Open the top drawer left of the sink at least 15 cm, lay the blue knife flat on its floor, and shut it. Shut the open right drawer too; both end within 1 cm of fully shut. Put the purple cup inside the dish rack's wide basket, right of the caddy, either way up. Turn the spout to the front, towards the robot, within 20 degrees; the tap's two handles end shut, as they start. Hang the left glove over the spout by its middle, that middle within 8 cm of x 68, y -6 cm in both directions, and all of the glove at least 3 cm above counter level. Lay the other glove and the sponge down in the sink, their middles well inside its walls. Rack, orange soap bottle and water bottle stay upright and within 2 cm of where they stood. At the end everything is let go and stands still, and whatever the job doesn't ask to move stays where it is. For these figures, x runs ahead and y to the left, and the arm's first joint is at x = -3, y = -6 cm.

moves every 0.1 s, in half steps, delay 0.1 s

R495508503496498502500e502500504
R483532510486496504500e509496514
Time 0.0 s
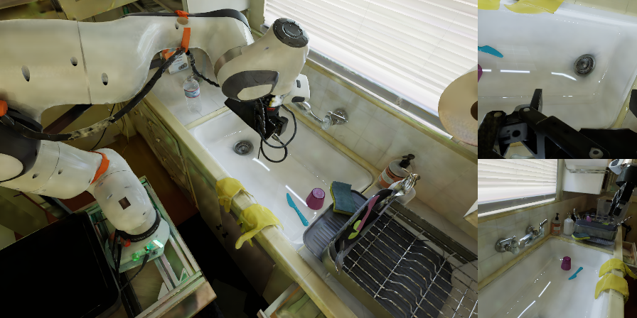C552 R512632389492595530427473563089e408557320

R461568521472490507500e519492531
R436610528451484510500e530490550
R413646530434480511500e544488570
R393672522419474512500e554488587
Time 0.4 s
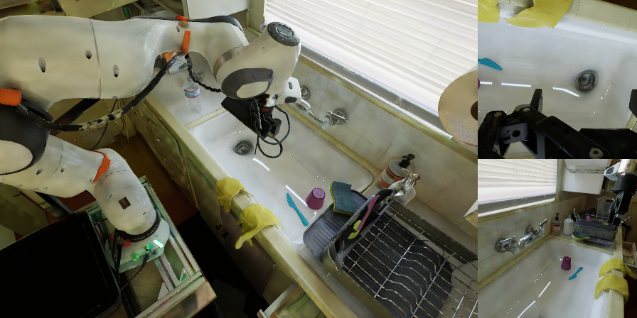C552 R506642392487598517425479562089e411556324

R379686506409466508500e562492603
R370688486403460501500e566498612
R366680468403450495500e567506619
R365666453404442488500e566514621
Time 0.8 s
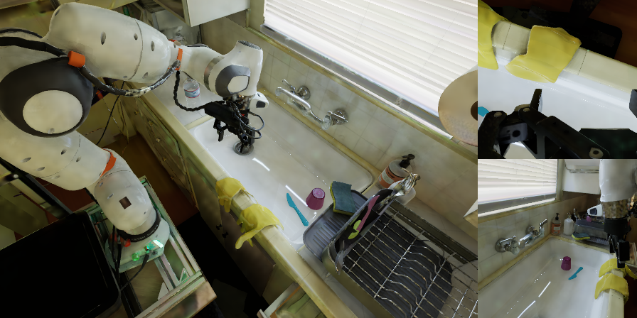C552 R487670393485595471414502551089e418555338

R370648444411432480500e564522620
R380630442420424476500e560530618
R389612448434418473500e556536613
R398594457450414475500e550540607
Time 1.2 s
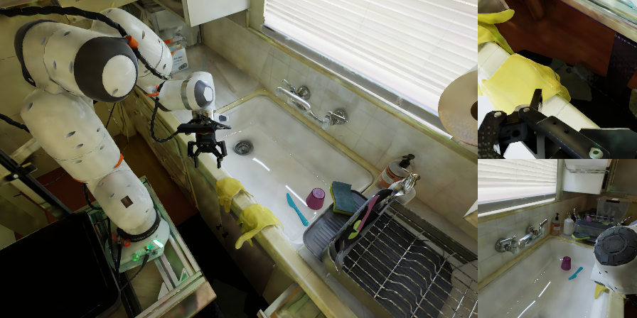C552 R465693386510572432404525512089e426558354

R404580470465412477500e546542598
R409568481478416482500e541542587
R415558489490422487500e538542575
R421548497498430492500e533540566
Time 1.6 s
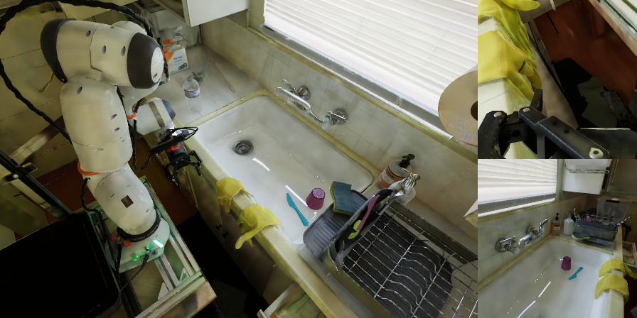C552 R449706381549557433413532463089e432563368

R431538504503440496500e529536553
R443528507505454497500e524530542
R463516506505470497500e518522529
R483508506505482496500e513514518
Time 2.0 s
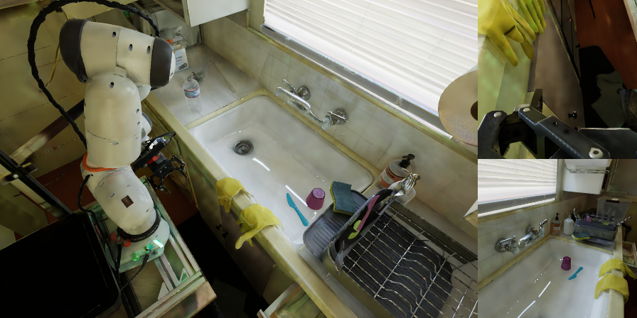C552 R438712381566557451427532439089e435567375

R498500505503492496500
R504498505502496495500
R507496506502496495500
R507494506504496494500
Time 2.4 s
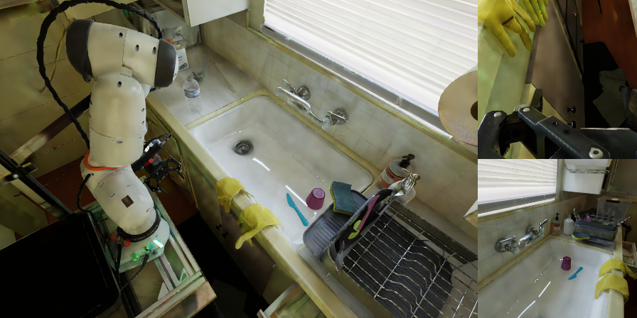C552 R436713381568558454430532436089e436569377

R507494506504498494500
R504496505
R503498501
hold
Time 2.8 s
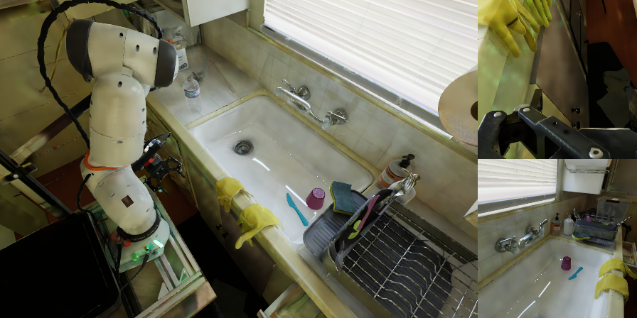C552 R436713381570557456431534436089e436569377

hold
hold
R498500505499498503500e502500499
R497504517500492504500e504504505
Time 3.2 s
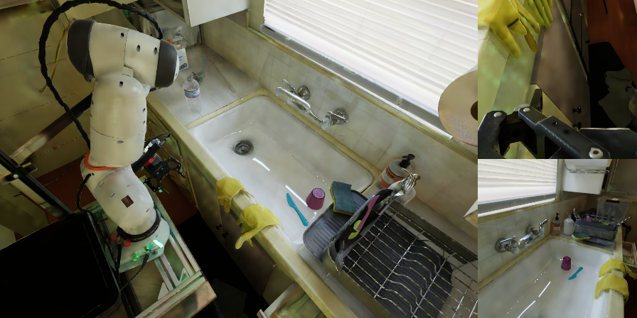C552 R437713381570556456432535436089e436569378

R493512537499484507500e510512513
R488520559497474512500e520522524
R479530583494464516500e528532536
R467536604493454519500e533544546
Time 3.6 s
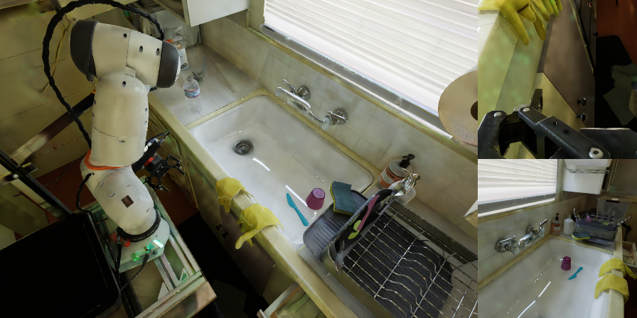C552 R436714387572559464437535431089e437570379

R454542623492446521500e537556555
R440548639492440521500e541566563
R427552654493436523500e541578569
R414556664495432522500e541588573
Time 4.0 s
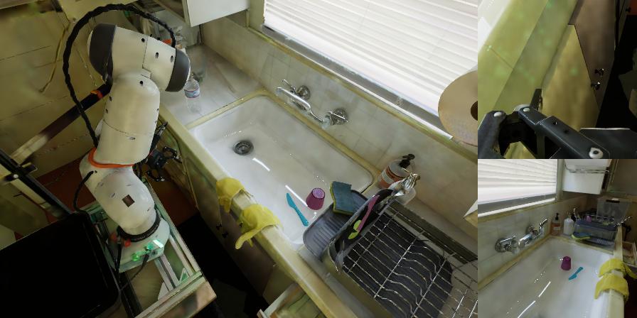C552 R430720405574565485456531416089e442577386

R401558670498430519500e540598574
R390556674500430518500e536610576
R378554673502430514500e531618576
R371552672504432514500e527626571
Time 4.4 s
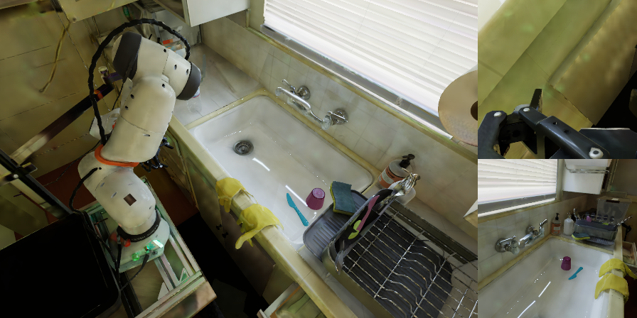C552 R417726432568572515486532406089e446588395

R368548666507436510500e521630568
R368542660510438506500e515634564
R370538650512444501500e507636557
R375534639513448498500e500638551
